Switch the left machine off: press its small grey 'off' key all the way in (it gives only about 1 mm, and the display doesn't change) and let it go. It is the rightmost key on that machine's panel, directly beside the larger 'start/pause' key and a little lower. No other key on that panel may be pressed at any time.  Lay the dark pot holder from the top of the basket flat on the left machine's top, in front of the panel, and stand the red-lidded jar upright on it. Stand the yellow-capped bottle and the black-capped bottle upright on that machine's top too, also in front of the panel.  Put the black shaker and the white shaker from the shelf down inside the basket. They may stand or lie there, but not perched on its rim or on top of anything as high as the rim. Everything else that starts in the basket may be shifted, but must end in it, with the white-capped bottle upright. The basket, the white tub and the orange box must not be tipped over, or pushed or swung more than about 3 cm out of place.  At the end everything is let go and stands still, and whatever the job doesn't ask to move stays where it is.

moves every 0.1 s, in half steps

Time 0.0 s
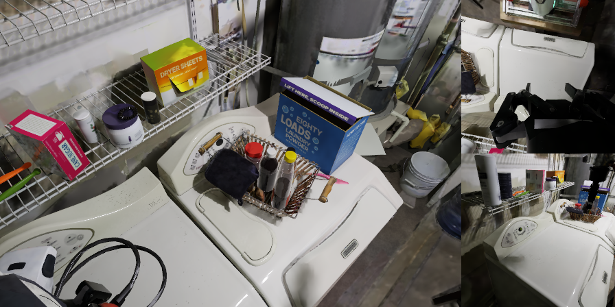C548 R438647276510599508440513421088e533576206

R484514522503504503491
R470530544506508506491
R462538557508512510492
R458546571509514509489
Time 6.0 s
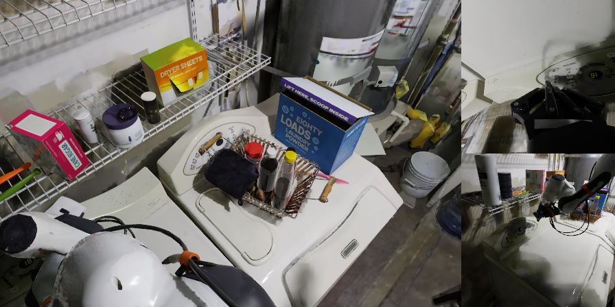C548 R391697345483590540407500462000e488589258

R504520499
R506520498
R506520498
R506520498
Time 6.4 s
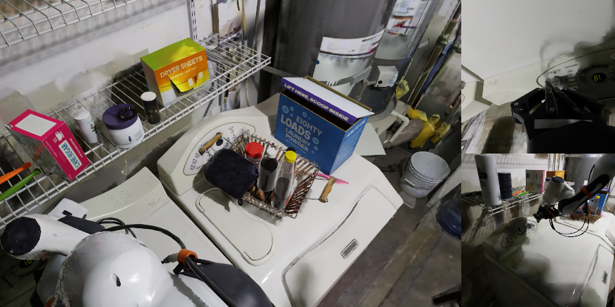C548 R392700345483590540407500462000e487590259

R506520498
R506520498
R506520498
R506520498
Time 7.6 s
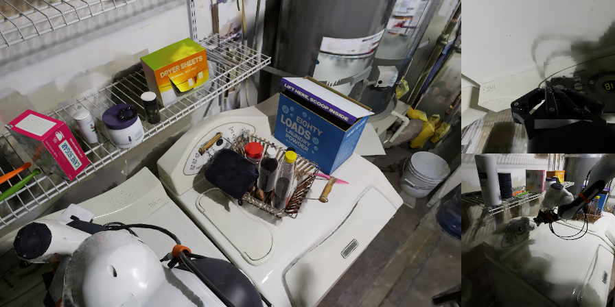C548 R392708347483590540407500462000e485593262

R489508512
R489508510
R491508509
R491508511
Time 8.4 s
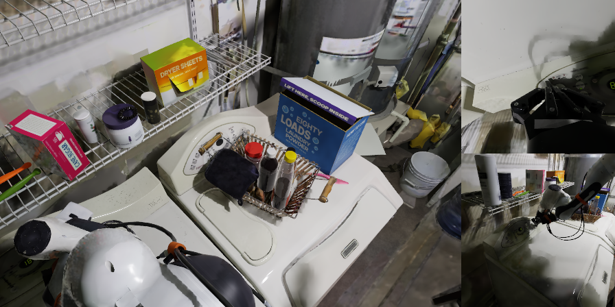C548 R389710349483590540407499462000e482596264

R493508511
R493508511
R493508511
R491508511
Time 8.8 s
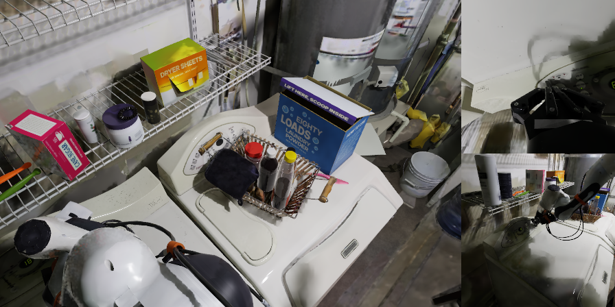C548 R389711350483590540407499462000e482597265

R500500500
hold
R502498499
R503498497
R503496497
R505496496
R506494494
R506494494
R525480475502498493500
R544468456504498486500
R547464453504498486500
R573464467505500477514
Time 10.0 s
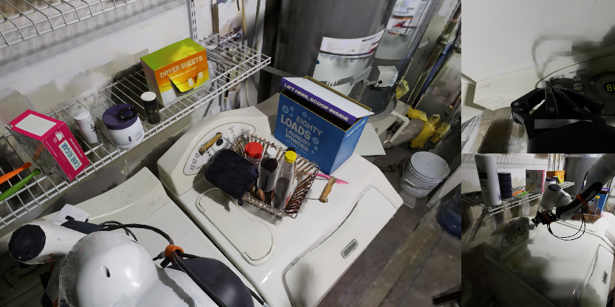C548 R390709347485589542408503460001e483595263

R597466489507500470509
R616470506508498466507
R601476506505498471500
R603478506505496471509
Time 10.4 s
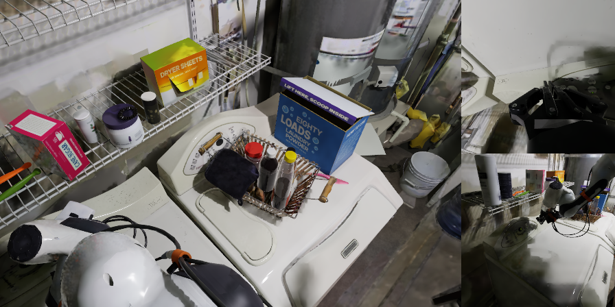C548 R401706350497589546409517461010e485591260

R606478507506494466509
R613478509507494464507
R595478502504494469500
R595478502504494469509
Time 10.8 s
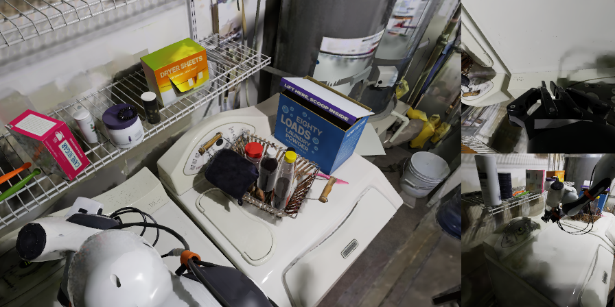C548 R414704355508586550414531461019e488589258

R601476505504494467509
R610474508505494465507
R594476503504494469500
R595476502504494469509
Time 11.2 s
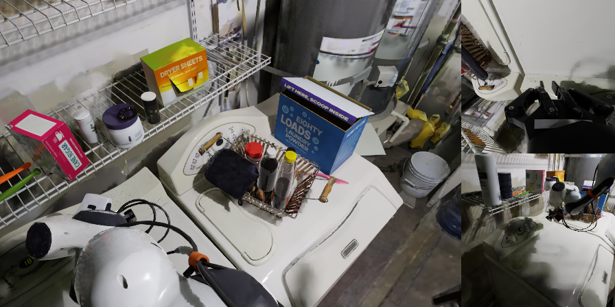C548 R426702359519582554420544461028e489588257

R600476503504494467509
R607476505504494463507
R590478499503496470500
R591476501503496470508
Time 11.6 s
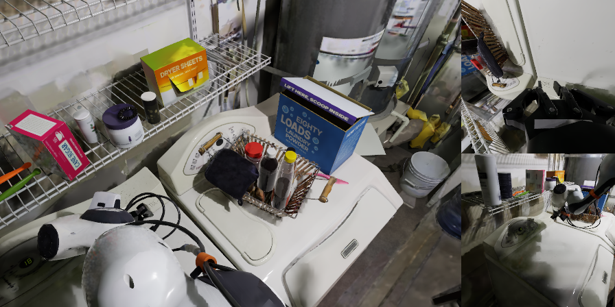C548 R437701363529576558427557461037e491587257

R595474502504494467509
R606474507505494465509
R590476499503494470500
R590476499503494470500
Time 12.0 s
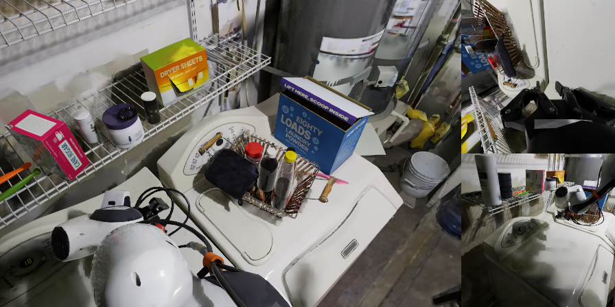C548 R449698367538569562437568463045e492586257

R595474500504494467500
R602474504505494465500
R588478498503496470500
R581478496501496472500
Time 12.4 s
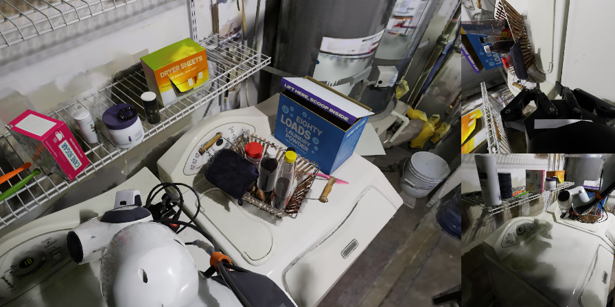C548 R461697371546560565448578465045e493586257

R570478494500498475500
R565478493499498477500
R558480491500498481500
R551482489499498484500
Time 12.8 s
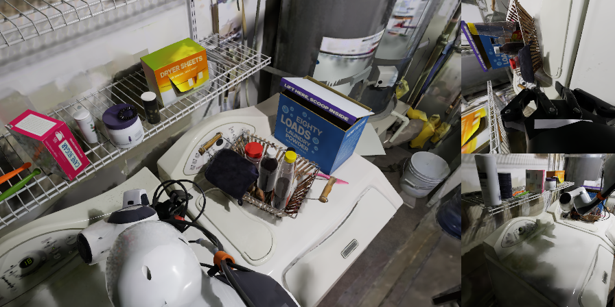C548 R468695374550554567456583466045e494586257

R546484487499498485500
R541484484497498486500
R539486483498498488500
R539486483498500488500
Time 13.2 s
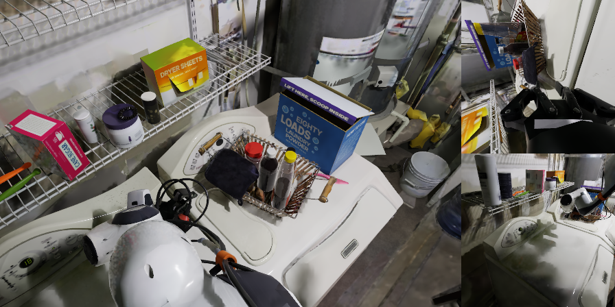C548 R471695375552551568460585467045e494586257

R539486485498500488500
R535486484497500491500
R528488482497500492500
R525488479496500493500
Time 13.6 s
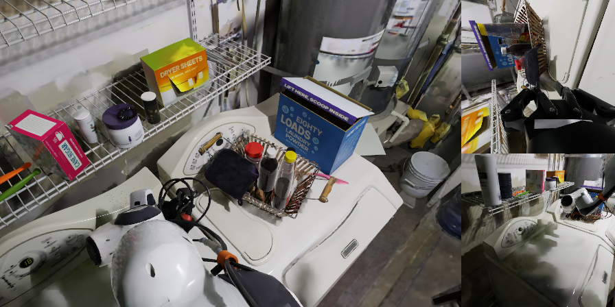C548 R473694376553549569462587467045e494586257

R522488478496500495500
R520488479496500495500
R520488479496500495500
R517490482496500495500
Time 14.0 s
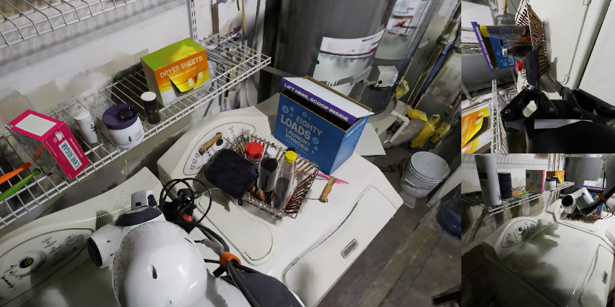C548 R475693374554549569464587467045e495585256

R512492485
R506496492
hold
hold
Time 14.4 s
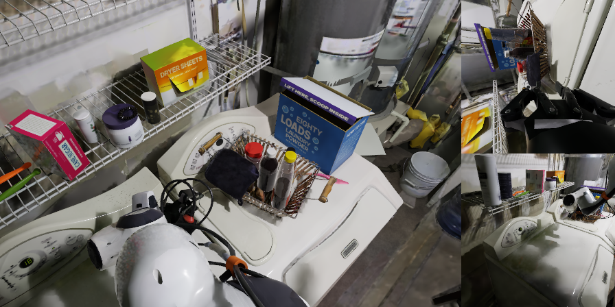C548 R476692373554549568465587466045e496584255

R499504503
R499504504
R499504504
R497502505
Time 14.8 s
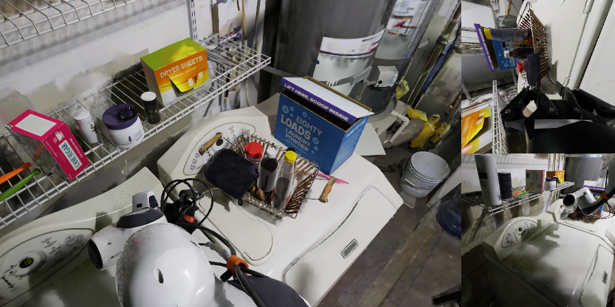C548 R476692372554549568465587466045e497584255

R497502503
R497502503
R497502503
R497502503
R497502503
R497502503
R497502505
R497502505
R499502503
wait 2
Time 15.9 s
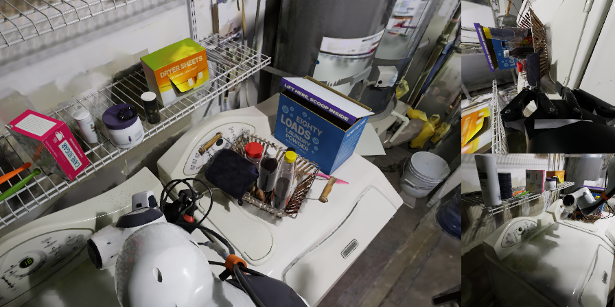C548 R476693373554549568465587466045e496584255

hold
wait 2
R523514513509500491500
R547526527517500482500
R564540540527498472500
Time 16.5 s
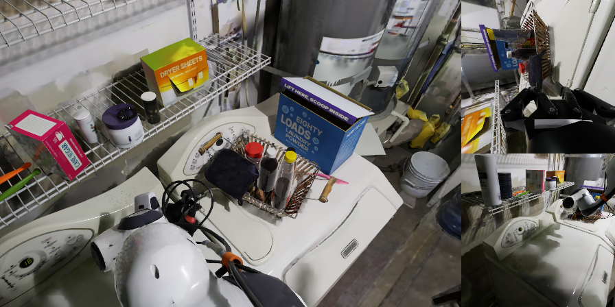C548 R480694375558543570470590469045e495586257

R573550548530496471500
R553542539524494477500
R546536544525494479500
R546526550525494479500
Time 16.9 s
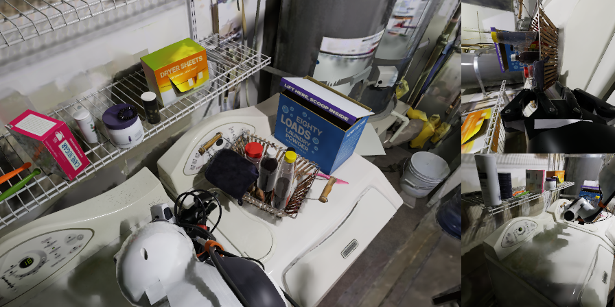C548 R490701380562526574484596479045e489592264

R547522558520494485500
R546522563515496493500
R537514559508496499500
R530506551506496500500
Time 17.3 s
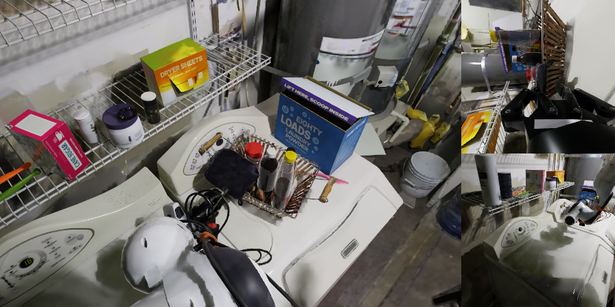C548 R498703387563518575490598485045e486597269

R517502539503494503500
R508504529501494504500
R500506519500494506500
R496506514500494506500
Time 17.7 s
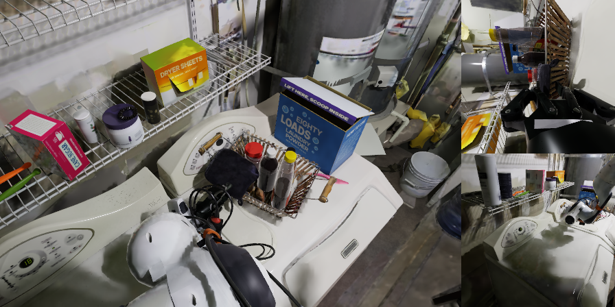C548 R500703390564517575490599486045e487599271

R497506509499494504460
R496506508499494504460
R498508507499494504460
R500506506501494504468
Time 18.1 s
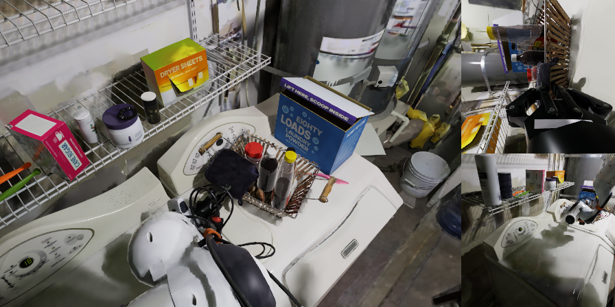C548 R499703391562518576489598486018e487599271

R499504504501496502478
R500502500501498502488
R498508494498500501492
R497508492498500501493
